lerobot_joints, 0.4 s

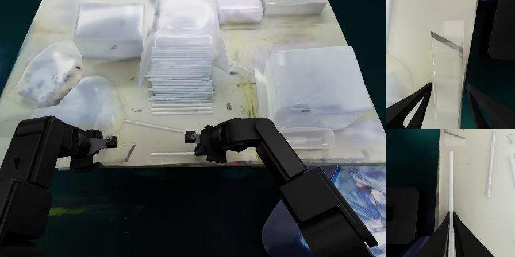R joints -63 -4 42 -31 -29 66 50, 558 95 629, 0 57 -82, 100 1 1, 6. L joints 76 -37 -78 33 -1 -80 8, 551 388 623, 7 -26 -96, -99 -11 -4, 68. Camera 331 123 1280, 43 -2 -90, -2 -100 2
{"right_j1.pos": -63.0, "right_j2.pos": -4.4, "right_j3.pos": 41.8, "right_j4.pos": -31.2, "right_j5.pos": -29.3, "right_j6.pos": 65.9, "right_j7.pos": 49.6, "right_grip.pos": 6, "left_j1.pos": 76.1, "left_j2.pos": -36.6, "left_j3.pos": -78.3, "left_j4.pos": 33.0, "left_j5.pos": -1.2, "left_j6.pos": -79.7, "left_j7.pos": 7.8, "left_grip.pos": 68}

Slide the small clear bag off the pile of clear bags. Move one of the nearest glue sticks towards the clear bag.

{"right_j1.pos": -62.8, "right_j2.pos": -4.6, "right_j3.pos": 42.0, "right_j4.pos": -31.2, "right_j5.pos": -29.3, "right_j6.pos": 66.0, "right_j7.pos": 49.9, "right_grip.pos": 0, "left_j1.pos": 76.3, "left_j2.pos": -36.6, "left_j3.pos": -78.7, "left_j4.pos": 33.3, "left_j5.pos": -1.6, "left_j6.pos": -79.7, "left_j7.pos": 8.9, "left_grip.pos": 74}
